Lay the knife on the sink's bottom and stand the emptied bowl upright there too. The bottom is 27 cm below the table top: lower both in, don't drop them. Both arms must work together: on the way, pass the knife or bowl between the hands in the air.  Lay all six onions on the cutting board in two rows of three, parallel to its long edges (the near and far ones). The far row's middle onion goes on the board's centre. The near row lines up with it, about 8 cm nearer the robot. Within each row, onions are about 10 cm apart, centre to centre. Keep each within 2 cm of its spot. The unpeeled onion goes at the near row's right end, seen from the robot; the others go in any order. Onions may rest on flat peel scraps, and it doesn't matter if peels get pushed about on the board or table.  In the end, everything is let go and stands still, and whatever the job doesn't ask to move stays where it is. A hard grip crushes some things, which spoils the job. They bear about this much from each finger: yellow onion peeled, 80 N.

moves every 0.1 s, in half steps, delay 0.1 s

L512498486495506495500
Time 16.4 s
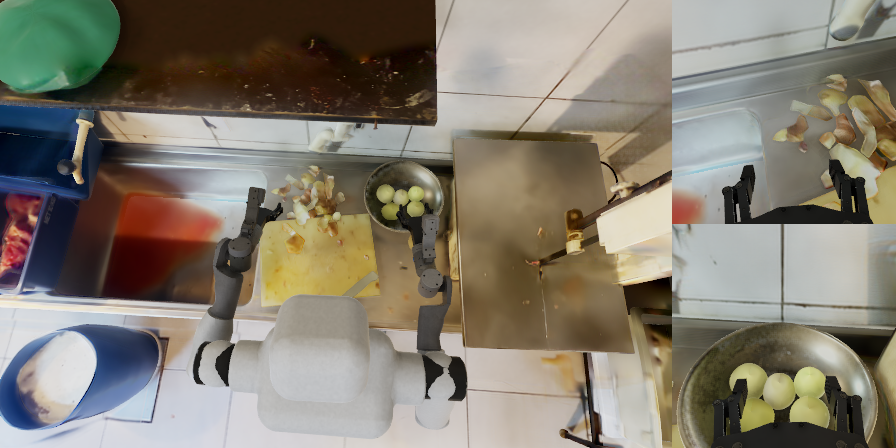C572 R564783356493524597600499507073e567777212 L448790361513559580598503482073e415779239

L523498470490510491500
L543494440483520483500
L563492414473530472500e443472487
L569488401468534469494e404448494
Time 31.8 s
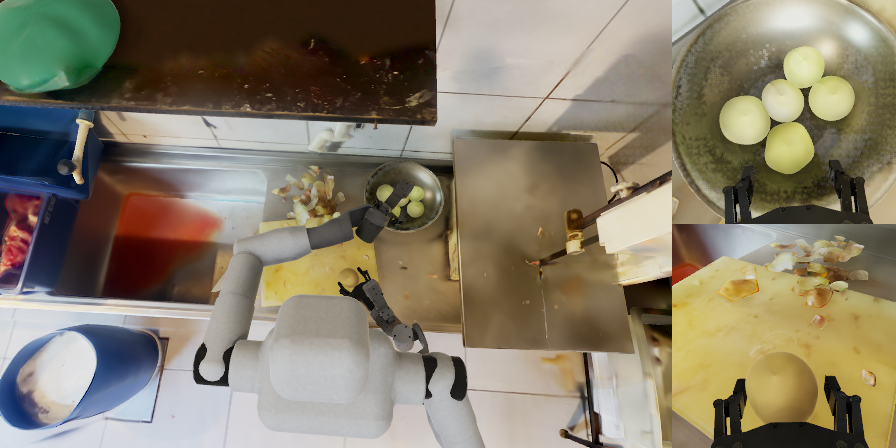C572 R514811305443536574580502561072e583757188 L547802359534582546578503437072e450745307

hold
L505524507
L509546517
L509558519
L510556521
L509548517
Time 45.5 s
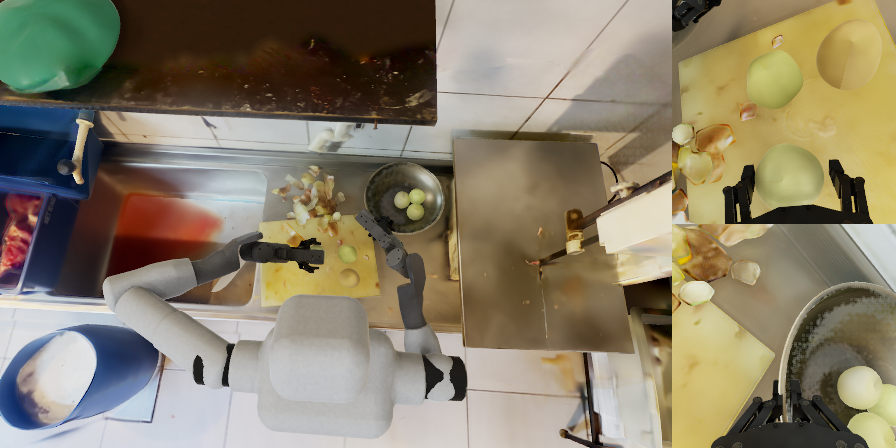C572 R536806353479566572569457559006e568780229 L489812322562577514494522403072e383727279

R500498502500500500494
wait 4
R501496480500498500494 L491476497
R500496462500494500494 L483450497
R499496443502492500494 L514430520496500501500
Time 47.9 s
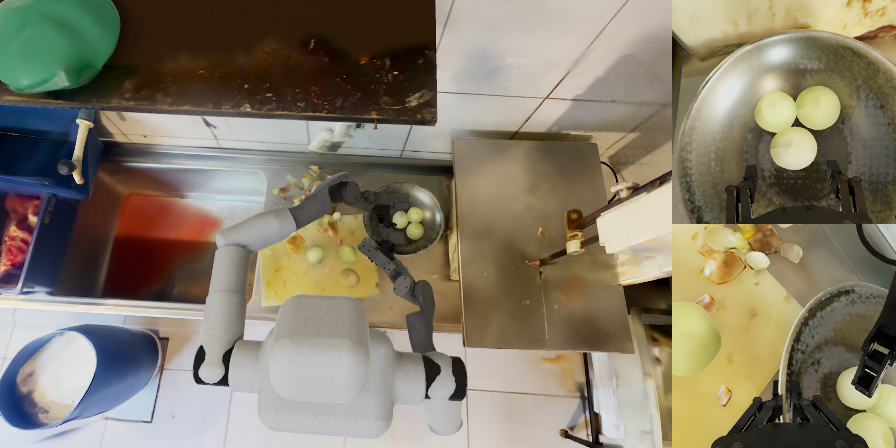C572 R536806332473566570563457565007e573774209 L551802356567575502494509401068e442735311

L498506500
L498504498
L498504498
L498504498
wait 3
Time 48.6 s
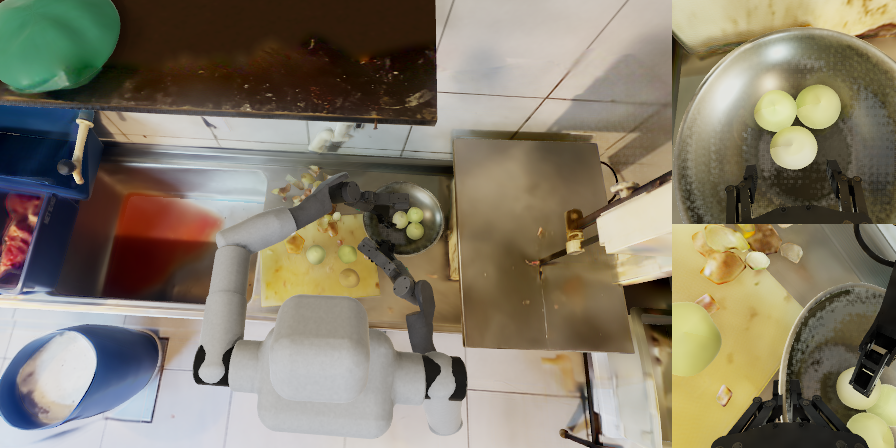C572 R536806332473566570563457565007e573774209 L551803356566575502494509401068e443736311

hold
L514520498
L526540496
L533552490
L532552495
L526544498
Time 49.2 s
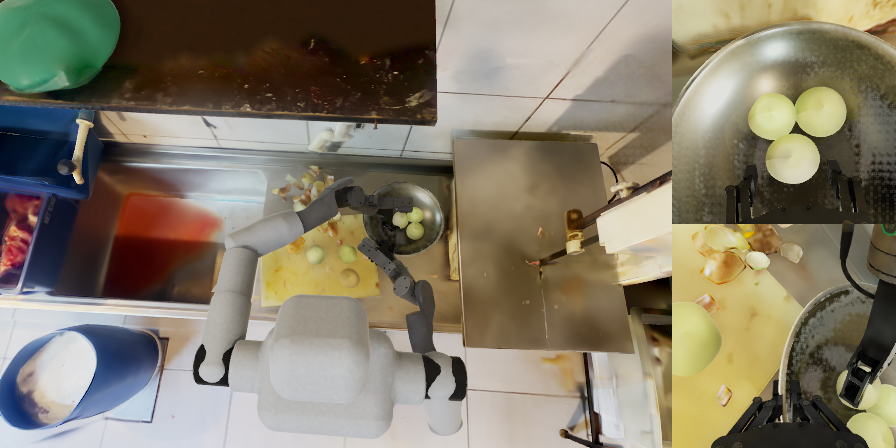C572 R536806332473566570563457565007e573774209 L556811355566575503494509401068e449739309

L522536500
L512518500500500498460
L504506499500500498460
L500500500500500500460
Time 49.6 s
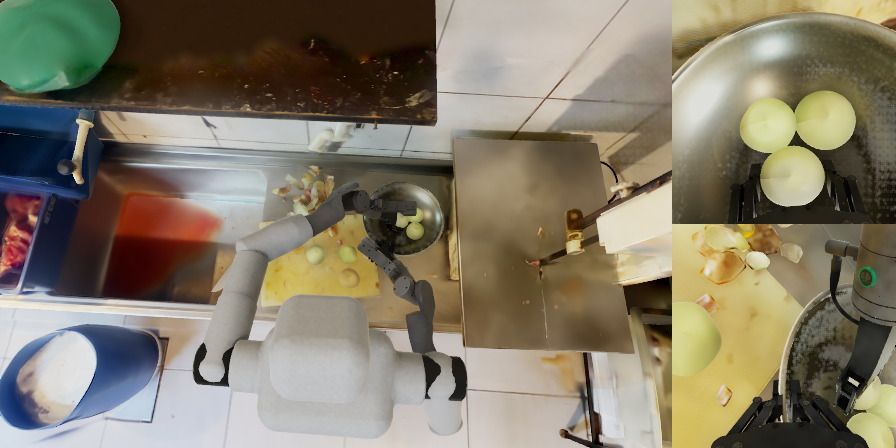C572 R536806332473566570563457565007e573774209 L559816355567574503494509401059e453741308

L500500500500500500460
L500500500500500500460
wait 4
L496474501500502500490
L492448499498504498490
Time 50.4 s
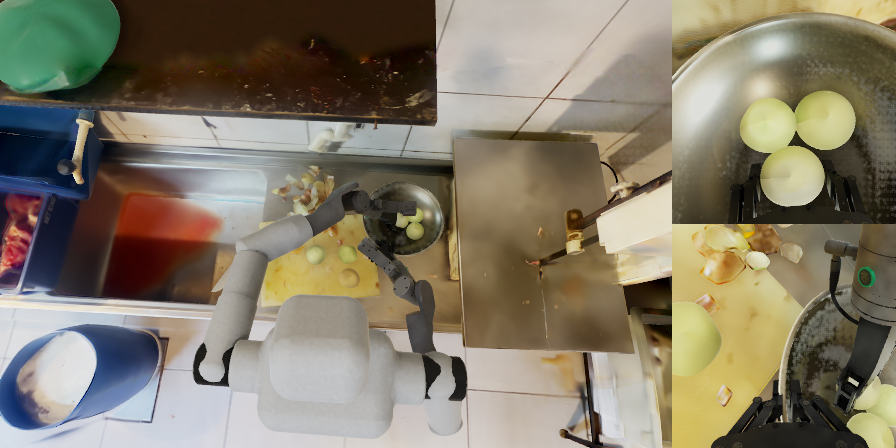C572 R536806332473566570563457565007e573774209 L559816355567575502493509401059e452740308

L468414489499506496490
L443398475501508494490
L416406461503506493490
L402420449505506493490
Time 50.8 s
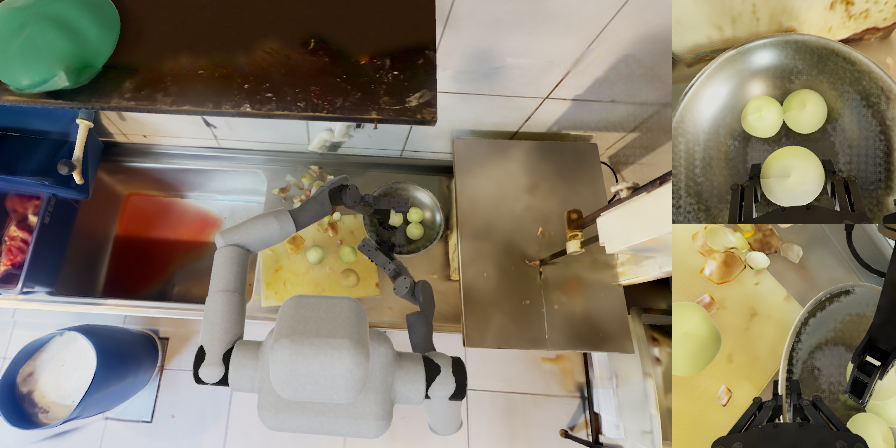C572 R536806332473566570563457565007e573774209 L548798350568573499490508401059e435735310

L394442437503506495490
L395456430504504497490
L397478420e383502443
L398492412e389506431
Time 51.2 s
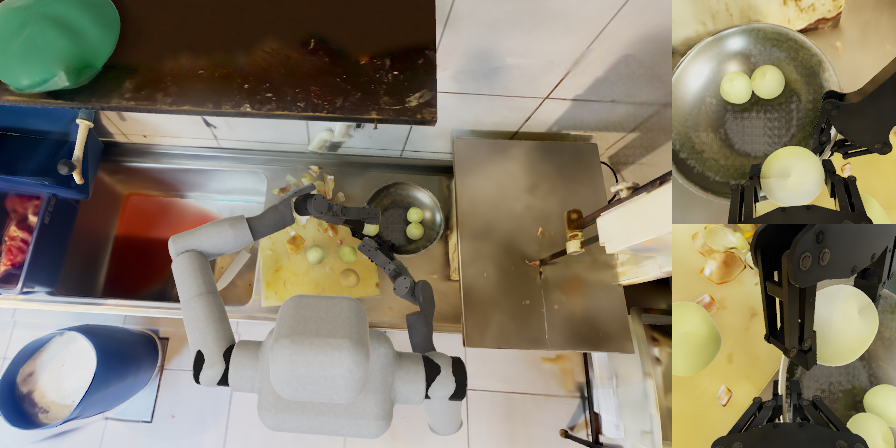C572 R536806332473566570563457565007e573774209 L526790337569572500488511401059e409732302

L403508405498502500490
L405516404498502502490
L409526404498502502490
L413532405499502504490
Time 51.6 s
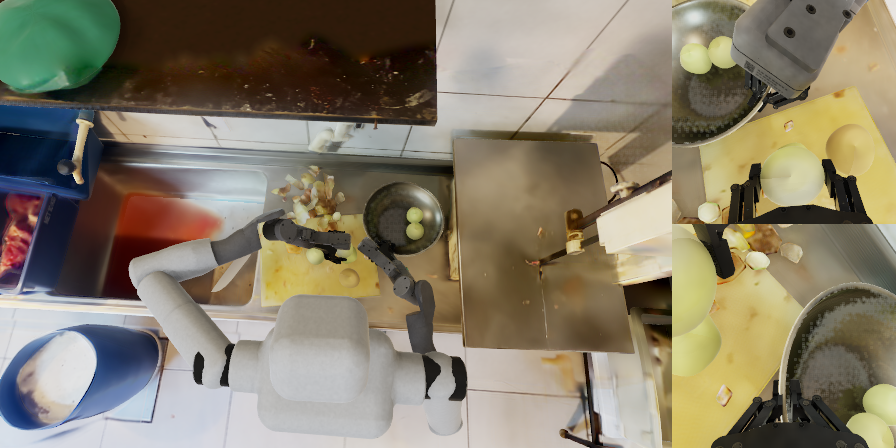C572 R536806332473566570563457565007e573774209 L506793319569573499487511401059e390730287

L430532422
L445530436
L458532452
L465536459496500503490
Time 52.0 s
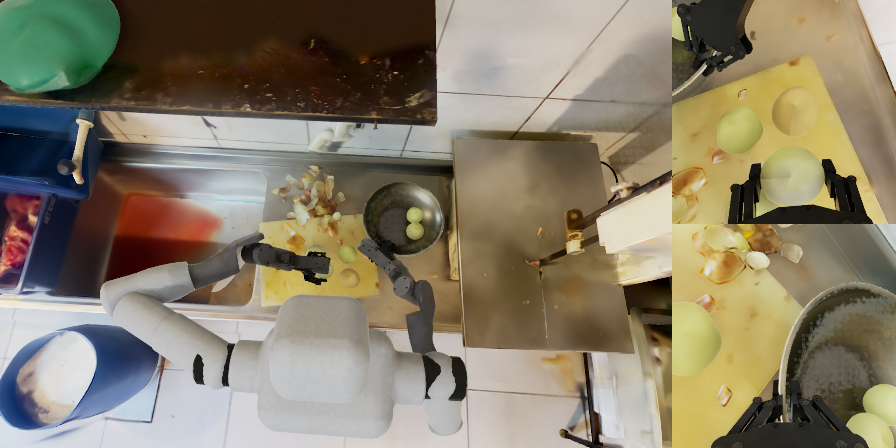C572 R536806332473566570563457565007e573774209 L495799307567574498486511402059e381728276

L480544475
L491550485
L497548494e506524497
L501540496e506524499
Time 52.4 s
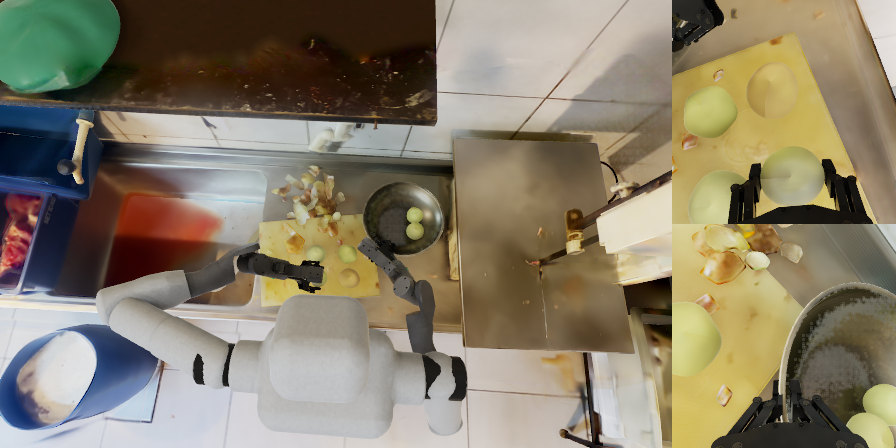C572 R536806332473566570563457565007e573774209 L491809303566575498486509401059e379729272

L504520497500500498514
L504506499500500498514
L502500500500500498512
hold
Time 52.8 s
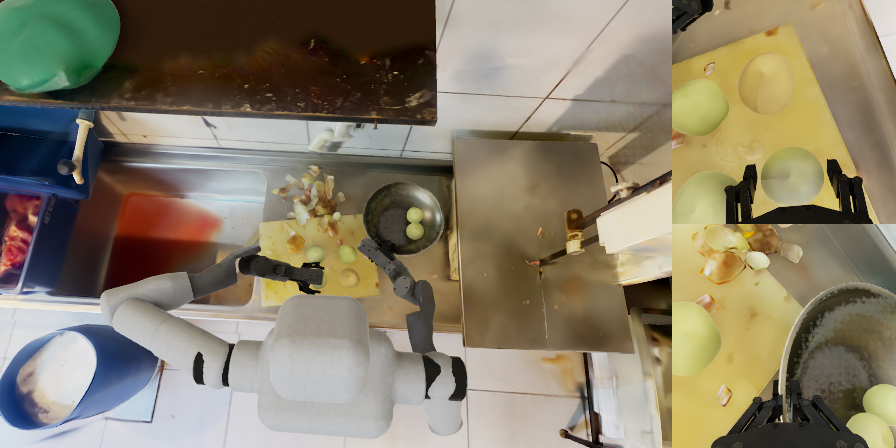C572 R536806332473566570563457565007e573774209 L491812302567574497486509401071e380731272

hold
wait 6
L490474502
L480446501
L515428538488484492500
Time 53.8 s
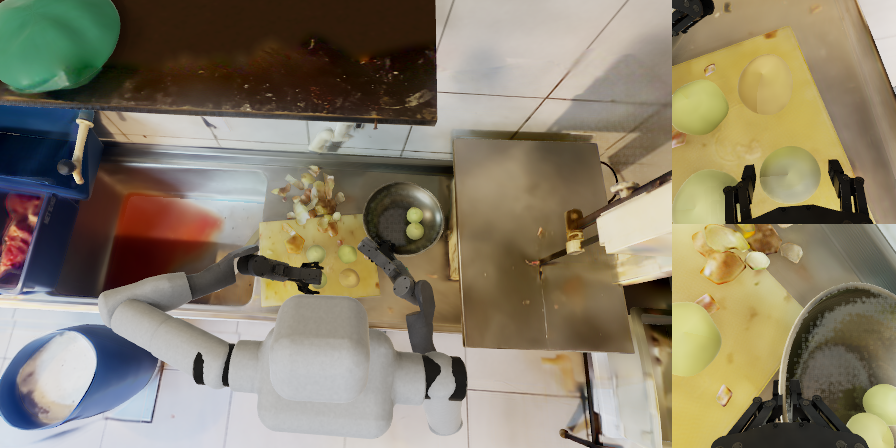C572 R536806332473566570563457565007e573774209 L490809302567574497486508401071e380730272

L552424570477468482500
L583438594472460476500
L593456598467456475500
L601468597465456475500
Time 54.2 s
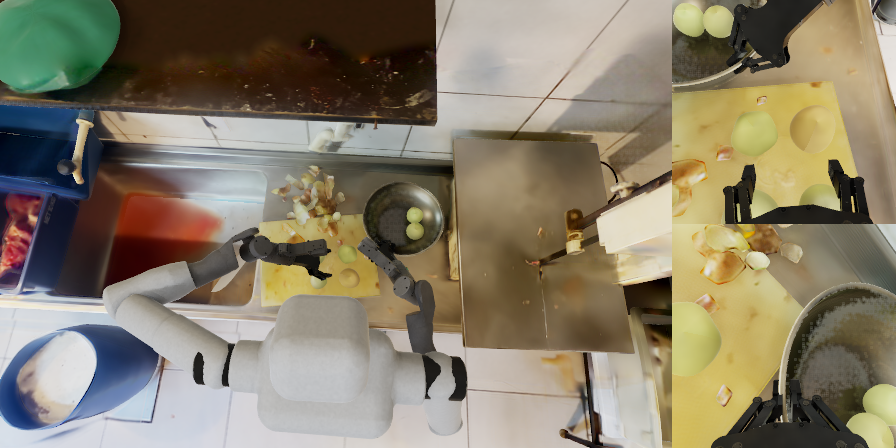C572 R536806332473566570563457565007e573774209 L504795318578562502514486402071e385734278

L603474594465456475500
L607480592470460479495e582580543
L608486589472464480495e593580537
L613492582479470485500
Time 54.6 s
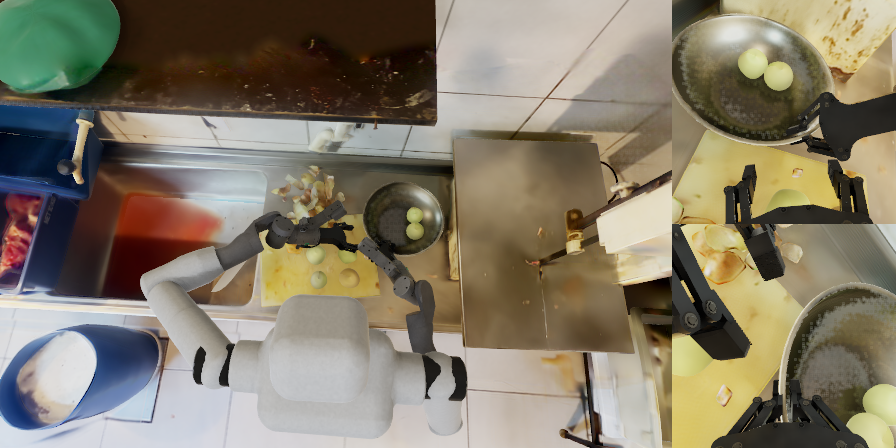C572 R536806332473566570563457565007e573774209 L525790337585551514537461416067e401746288

L615502580487476494500
L621518567499492508500
L622530561512506520500
L610538549516512526500
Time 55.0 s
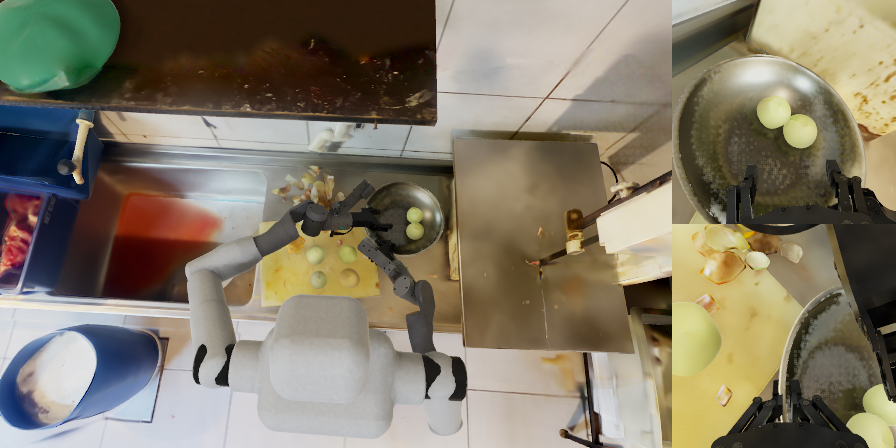C572 R536806332473566570563457565007e573774209 L548795351581555520546461420067e424753298

L596542539516512524500e626480536
L563540524510508512500e586492514
L538534510
L513522506
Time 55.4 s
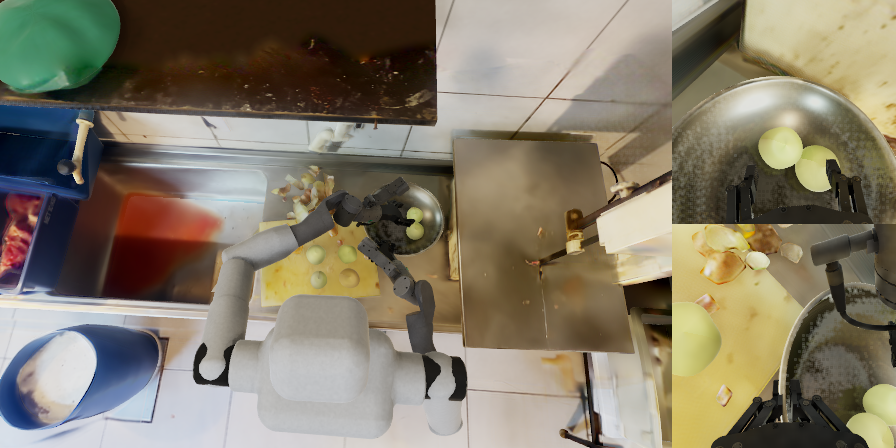C572 R536806332473566570563457565007e573774209 L561801357577561520544472415067e442751304

L506506499
hold
hold
L517518503
L530538507
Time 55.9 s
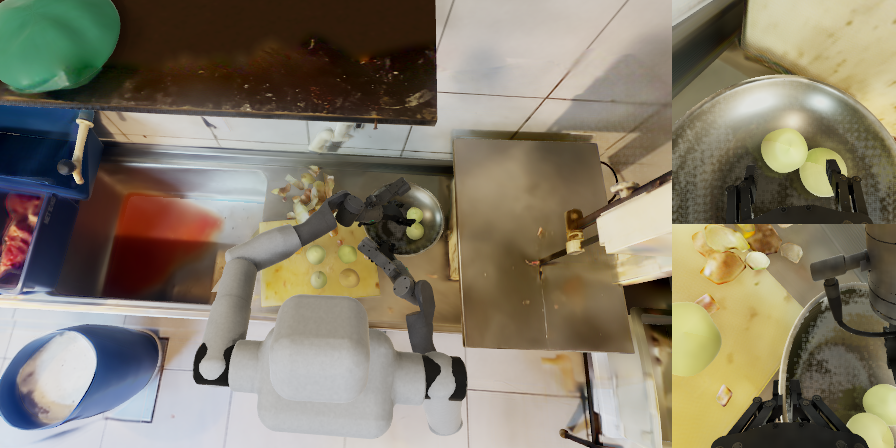C572 R536806332473566570563457565007e573774209 L563804358577561520544472415067e446751303

L536548508
L534550509
L529542505
L523536504
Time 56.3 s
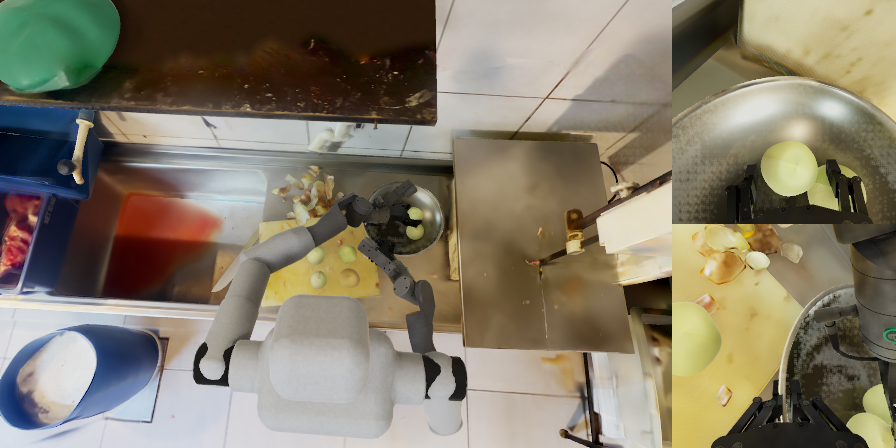C572 R536806332473566570563457565007e573774209 L570812359577561520544472415067e454751303

L511522502500500502460
L502512498499500504460
L497508496498500502460
L497506496498500502460
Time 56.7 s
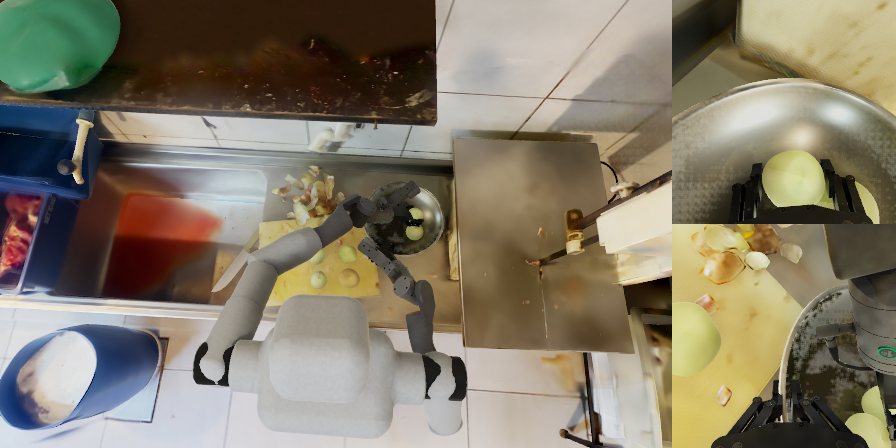C572 R536806332473566570563457565007e573774209 L572815360577561520545472415056e459750302

L497506496500500502460
L497506496
L497506496
L497506496
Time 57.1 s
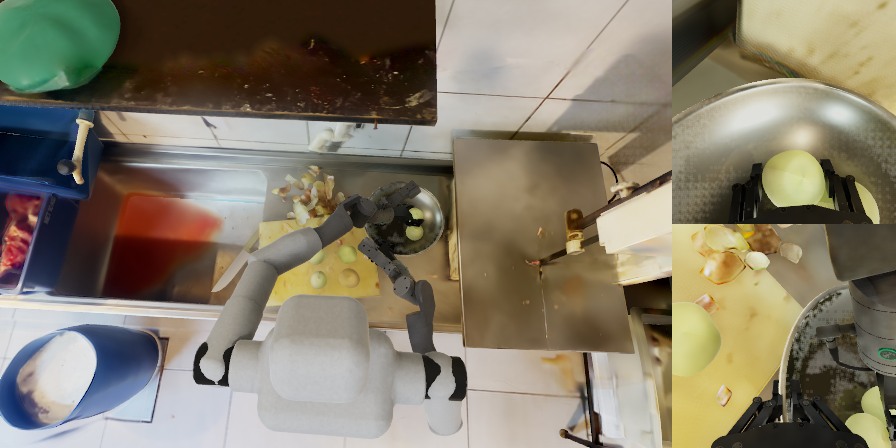C572 R536806332473566570563457565007e573774209 L572815360576561521545473415056e458751302

L497506496
L497506496
L497506496
L498506498
L498506498
L486482502498496502490
L475460508500492502490
L453422512502490500490
L438396506504488497490
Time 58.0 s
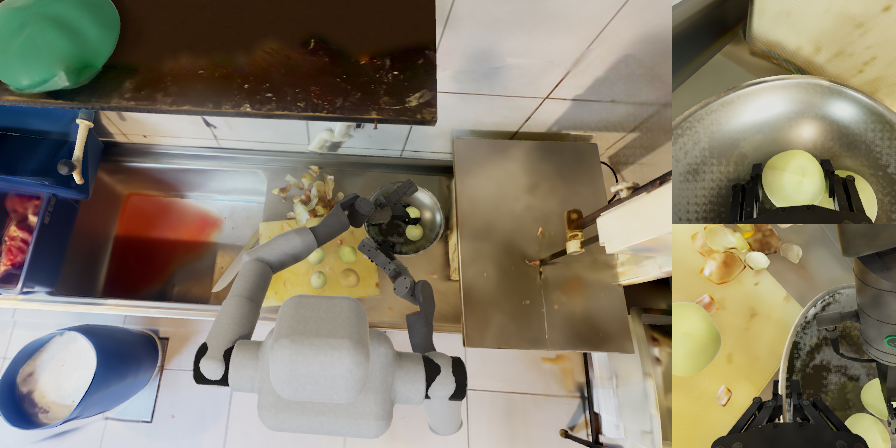C572 R536806332473566570563457565007e573774209 L568811361574563523549473417056e453751302

L413404490503492495490
L399422466
L385448454
L384456450501504496490
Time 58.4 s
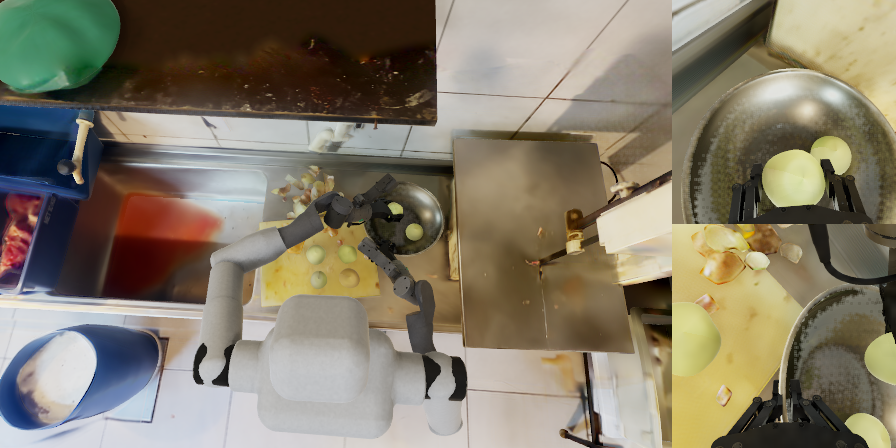C572 R536806332473566570563457565007e573774209 L546794356573562527552473419056e428752300

L380472447501504496490
L378480448502504498490e382496435
L379490445e388490425
L377494446
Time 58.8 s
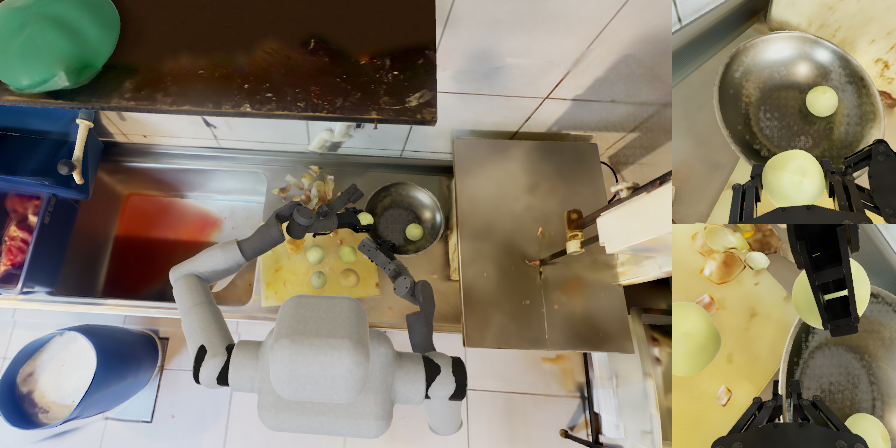C572 R536806332473566570563457565007e573774209 L521791345575561525550473418056e404750288

L378500448
L378504449500502500490
L376510448
L374514450
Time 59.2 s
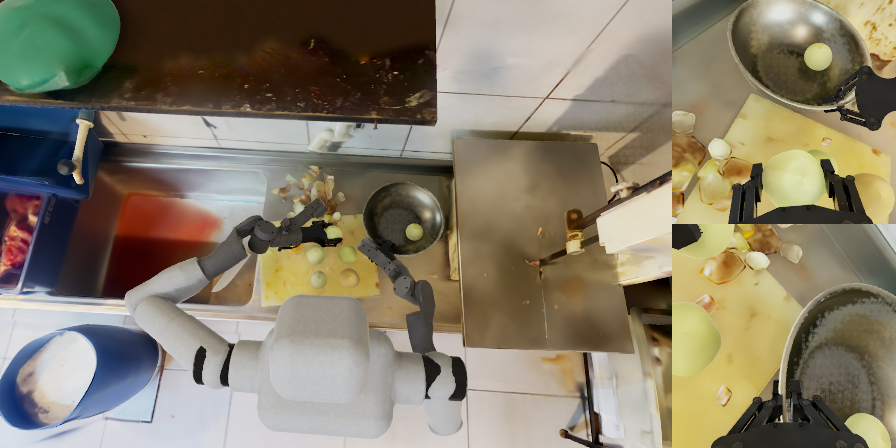C572 R536806332473566570563457565007e573774209 L500793335575561524549472417056e386742274

L382520451
L389522454
L410522460
L428522469
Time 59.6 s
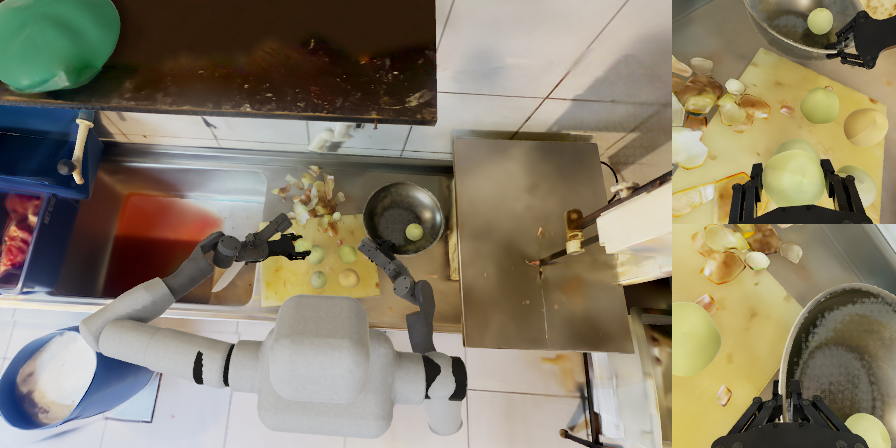C572 R536806332473566570563457565007e573774209 L477797326575561524549472417056e374727258

L447524476
L450528482
L467540487
L483550495
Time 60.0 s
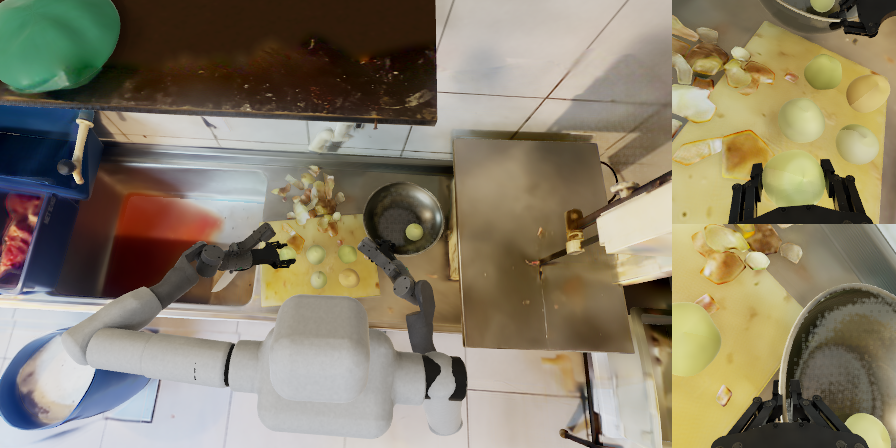C572 R536806332473566570563457565007e573774209 L466802321575561524549473417056e372720253

L497546496
L502536500
L502518502500502500514
L503504504500502500514
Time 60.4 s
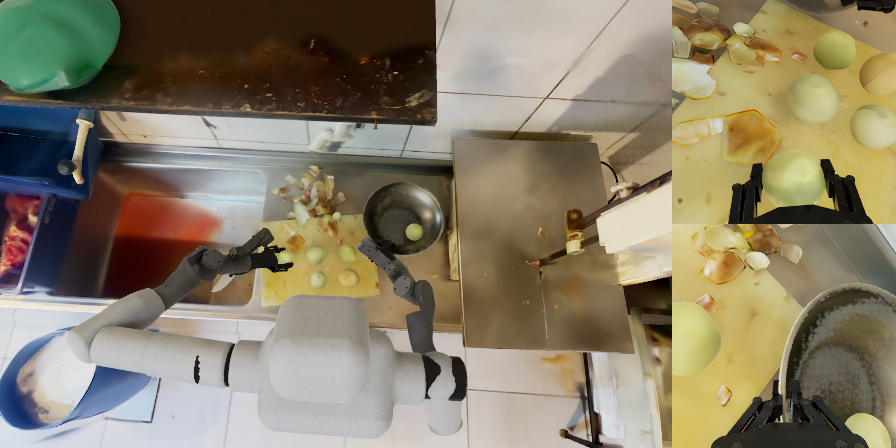C572 R536806332473566570563457565007e573774209 L464811320575562524549472417056e373723253

L503496504502500498512
L503494506
L503496504
L500498502
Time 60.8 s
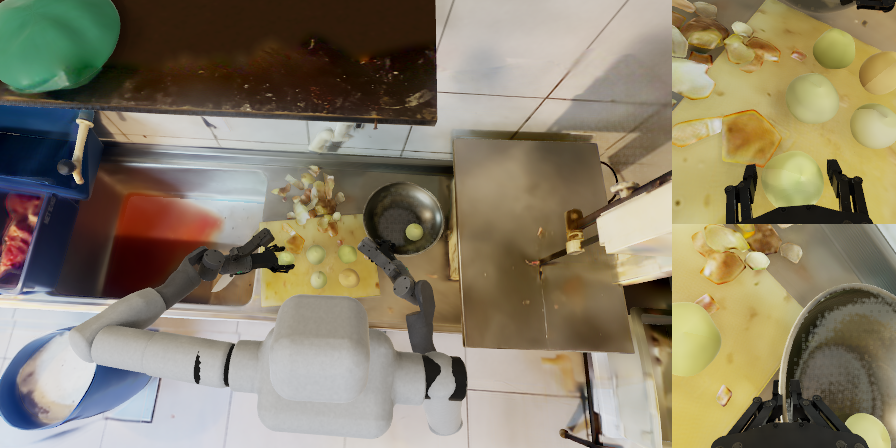C572 R536806332473566570563457565007e573774209 L464811321575561524548472417068e373723254

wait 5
L489476498
L479454493
L510440525501500506500
L546440555501500508500
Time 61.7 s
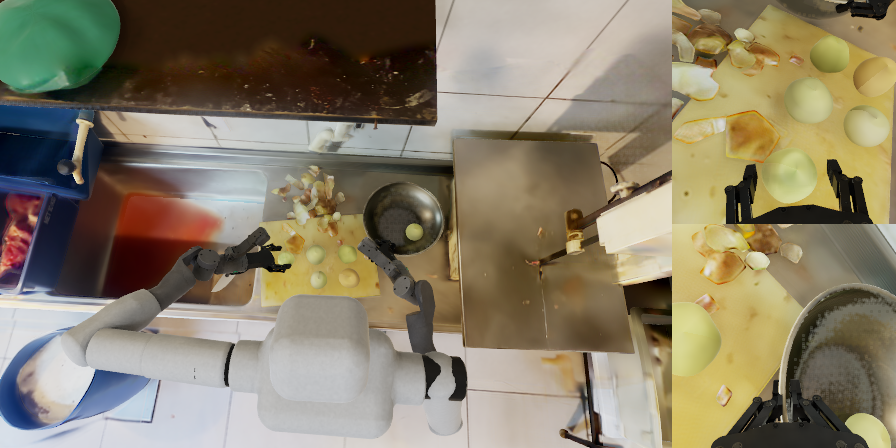C572 R536806332473566570563457565007e573774209 L462806321575562524550472418068e372721253

L585444581503502506500
L596462589503502508500
L605470592505502507500
L605474592503502508500
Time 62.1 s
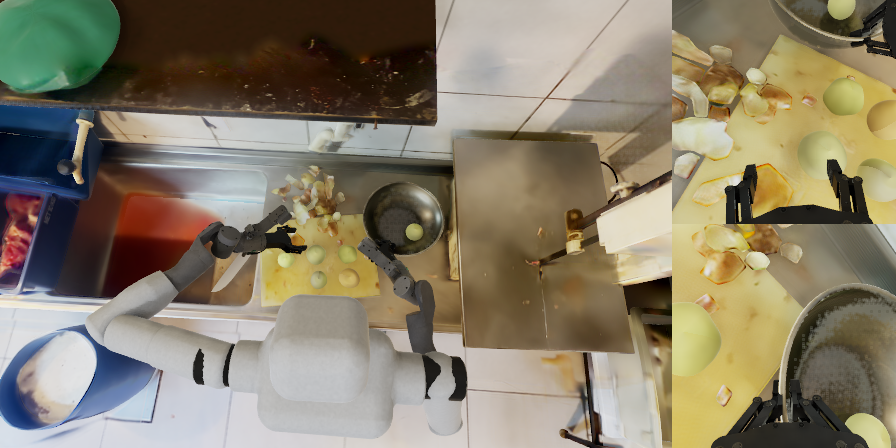C572 R536806332473566570563457565007e573774209 L477798335570567524551476418068e378732264

L605478592503502508500
L603480592503502508500e598556601
L605486584503502508500e605540596
L609484583501502506500
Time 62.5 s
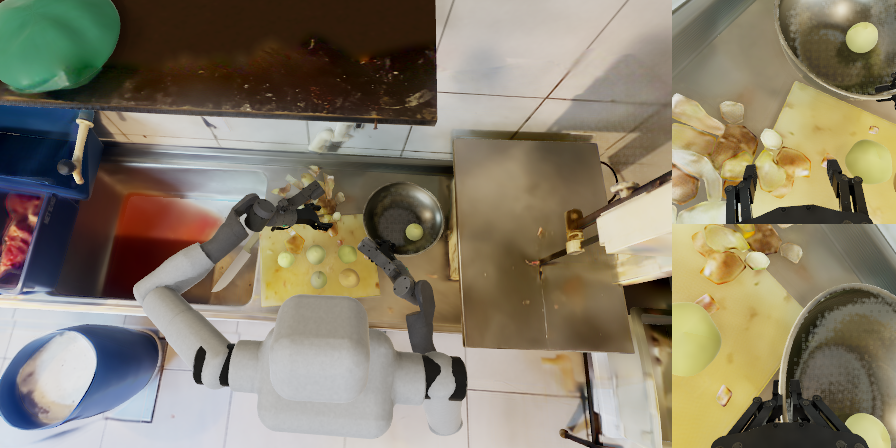C572 R536806332473566570563457565007e573774209 L497796353566571524552480417068e395744284

L614488572501508506500
L618490565501510506500
L625496542501516504500
L628498523502522502500
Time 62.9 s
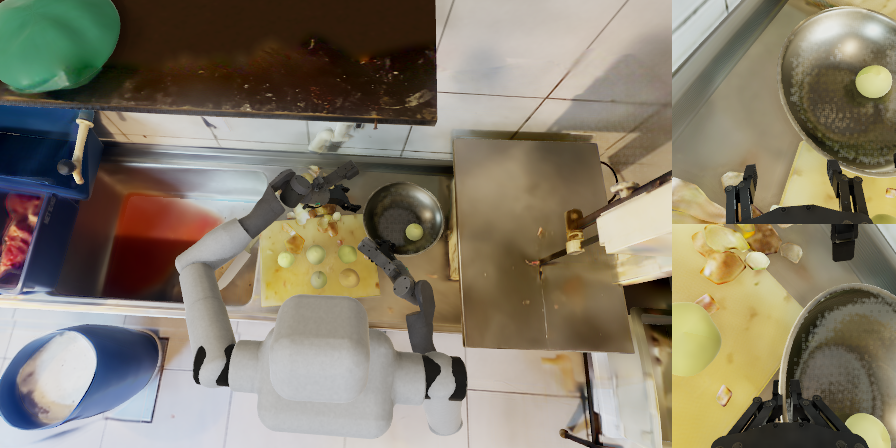C572 R536806332473566570563457565007e573774209 L520794367564574521548483414068e417745301

L621506482501530496500
L613512449501536492500
L599522425500540488500
L593524413500540486500
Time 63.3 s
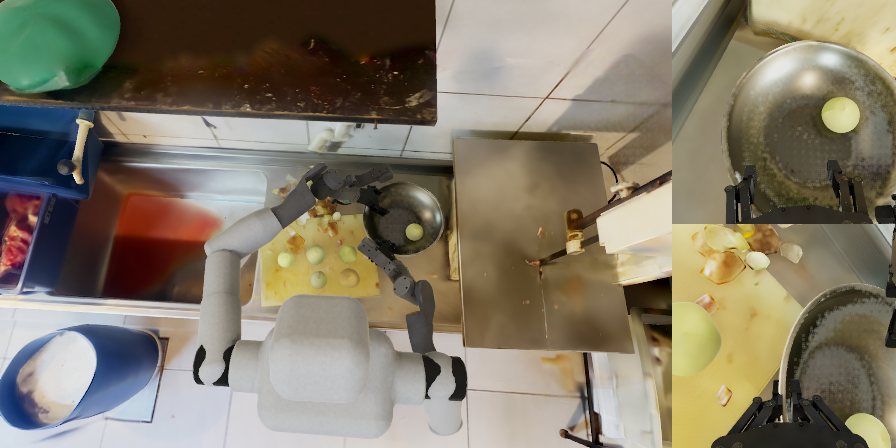C572 R536806332473566570563457565007e573774209 L544795361571570506526481405068e435741308

L576530422498534490500
L570532432499528492500
L547534464499514496500
L530534483
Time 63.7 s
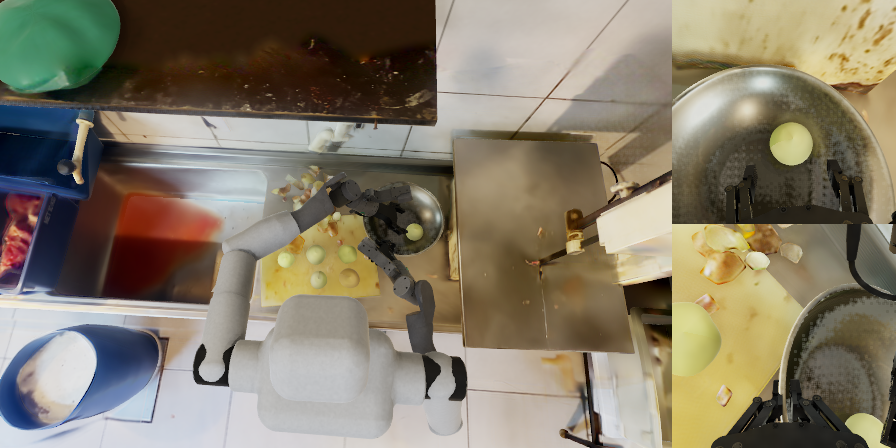C572 R536806332473566570563457565007e573774209 L559800347576564490503480402068e445742308

L512522496
L505508495
hold
hold
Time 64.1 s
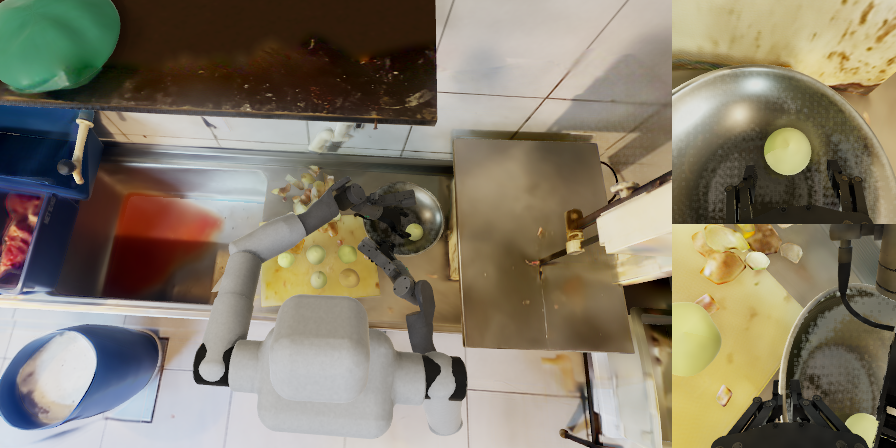C572 R536806332473566570563457565007e573774209 L562803346576564489503480402068e450744307

L515522495
L527540493
L533550488
L533550490
L527542491
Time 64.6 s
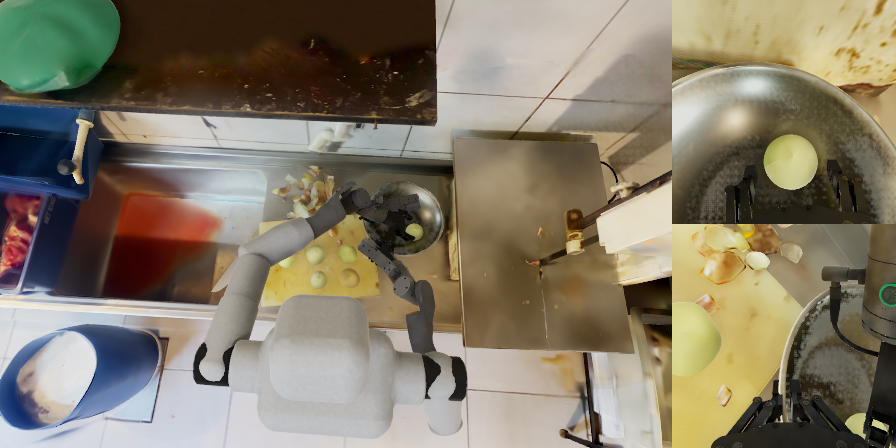C572 R536806332473566570563457565007e573774209 L568811345576564489502480402068e456745305

L523534492
L512520496498500502460
L504508497498500502460
L500502500500500500460
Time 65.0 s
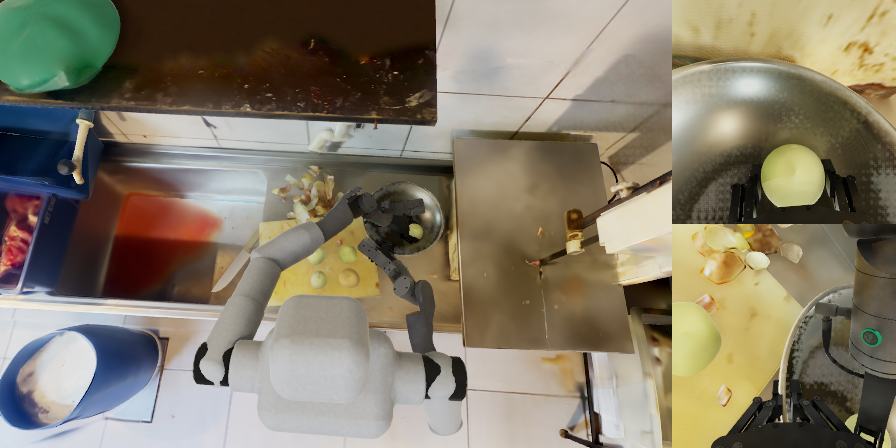C572 R536806332473566570563457565007e573774209 L571816344576564489503480402057e462746303

L500500500500500500460
L500500500500500500460
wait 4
L504474497501496496490
L509446494500492490490
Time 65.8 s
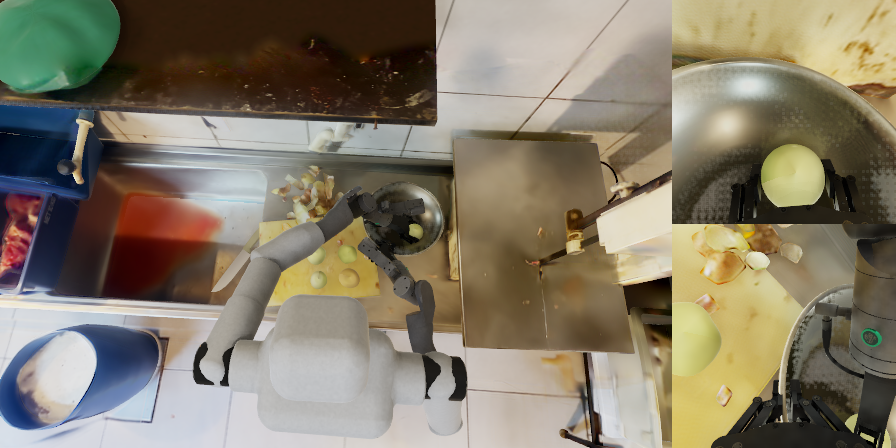C572 R536806332473566570563457565007e573774209 L571815344576564490504480402057e459747304

L498402490497492482490
L486378488494492479490
L441384500489506482490
L407402503486522486490
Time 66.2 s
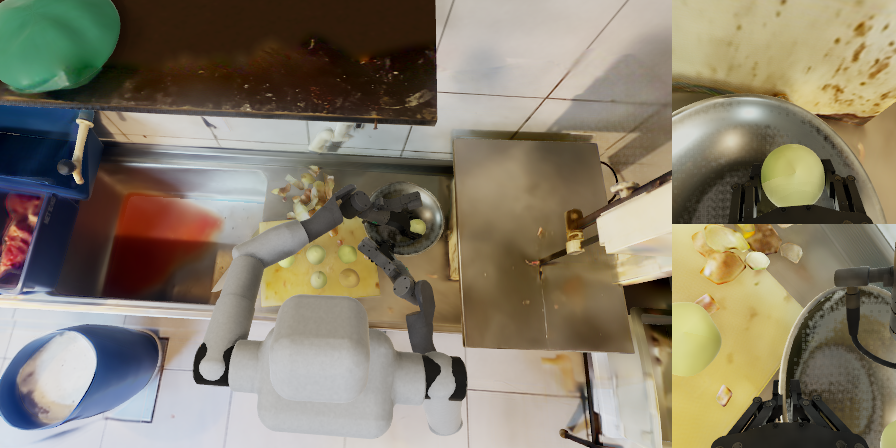C572 R536806332473566570563457565007e573774209 L568797342583555490505475403057e448746306

L378424522485526494490
L374432523485530496490
L367452514488522500490
L365466502492514501490
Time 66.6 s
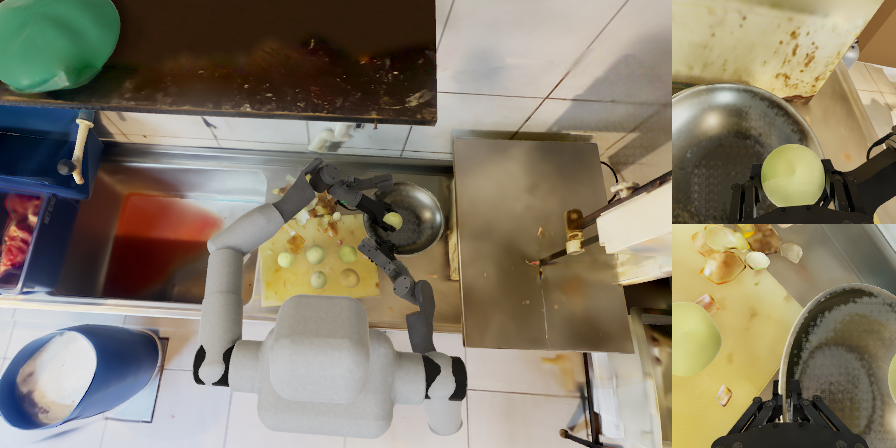C572 R536806332473566570563457565007e573774209 L545782343581549467484464408057e434738309

L366486474494504503490
L369496459499496504490
L374512440503488506490
L381518431505482507490
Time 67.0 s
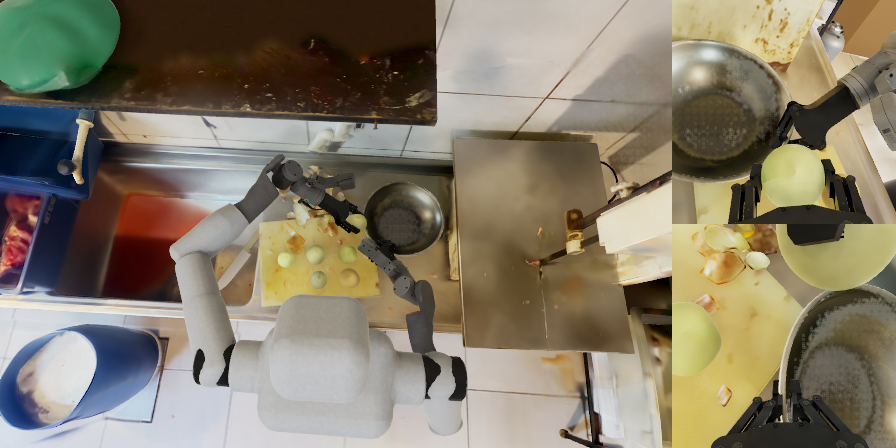C572 R536806332473566570563457565007e573774209 L518780339579550466485461409057e412735302

L386528416507476507490
L390532413510472509490
L395540406510470509490
L397540408512468508490
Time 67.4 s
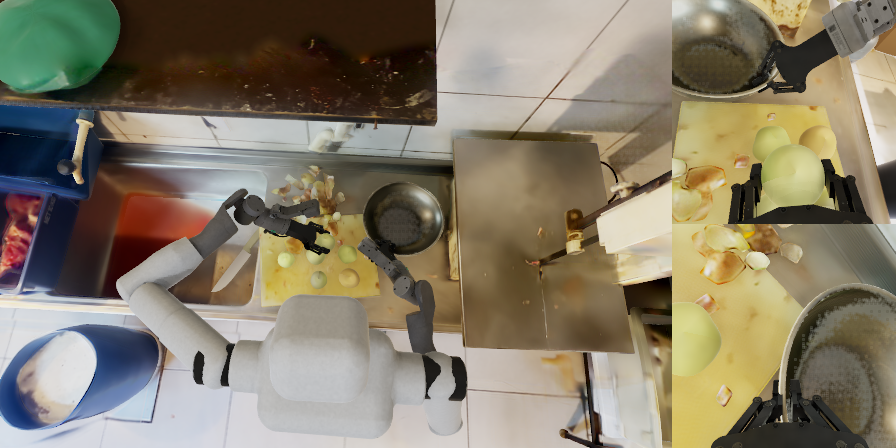C572 R536806332473566570563457565007e573774209 L492788322581558488509468406057e384730277

L406544410510472509490
L413542417508474509490
L432538432505478507490
L448534444503484504490
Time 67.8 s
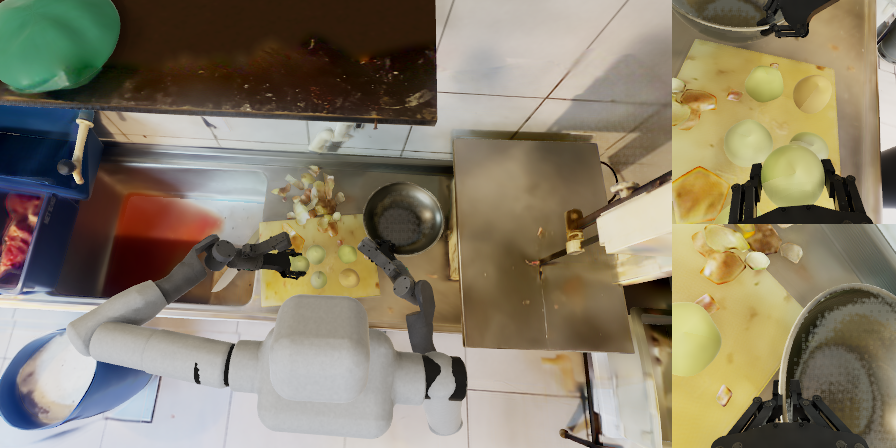C572 R536806332473566570563457565007e573774209 L474796308578563509529477407057e372718254

L460534456502488502490
L461536462503488504490
L475544472500492502490
L487552482500496500490
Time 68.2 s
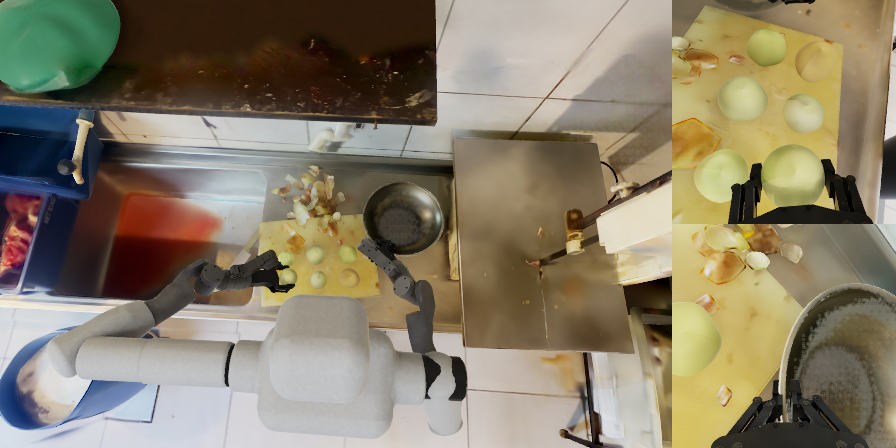C572 R536806332473566570563457565007e573774209 L467802302576563516536480409057e371712247

L497550492
L501544494
L502522498498500500514
L502508498498500500514
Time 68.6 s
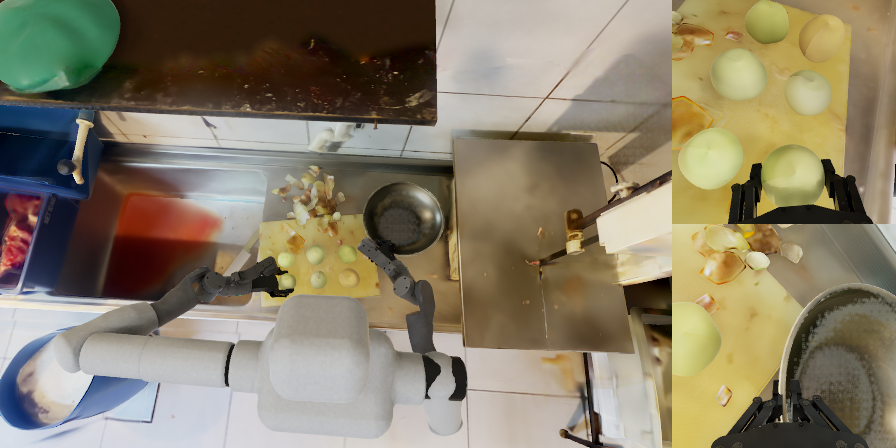C572 R536806332473566570563457565007e573774209 L466811301575564517537480409057e371715249

L502498500500500500513
hold
hold
hold
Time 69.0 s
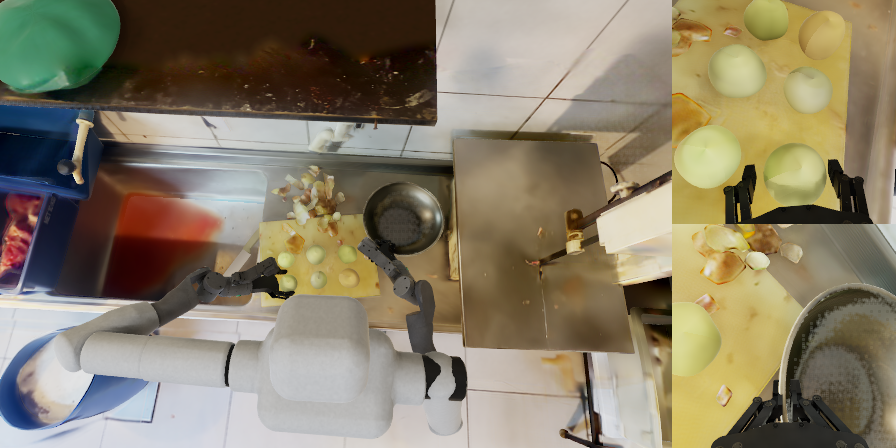C572 R536806332473566570563457565007e573774209 L466812300575564516537479409070e371715249

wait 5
R481484507 L489476498
R464468514 L479452495
R435446521502498500494 L476434537498480498494
R421436525501500496494 L478428575494460499494
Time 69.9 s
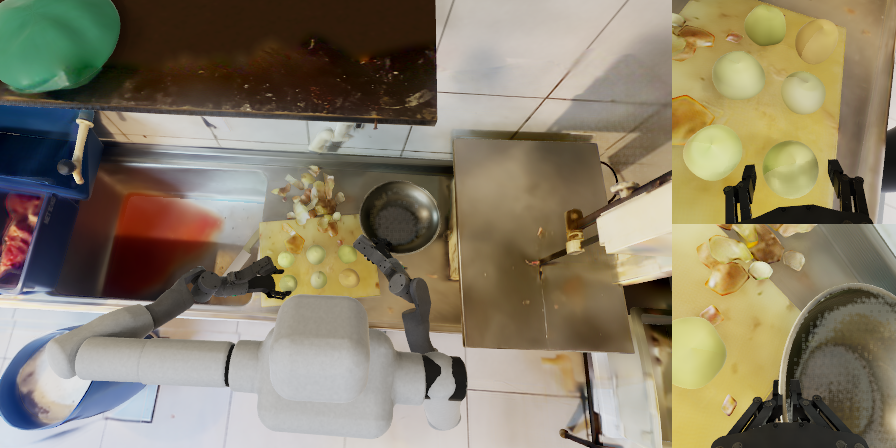C572 R532803334474567569563458565007e573776214 L464805301575564518540478411070e371711246

R401446515499496494494 L492442609490446500486
R393460504497492492494 L507460627489438498489
R389474500500478498494 L520462629487440496484
R390476508505466505494e459510543 L525458626485442496490
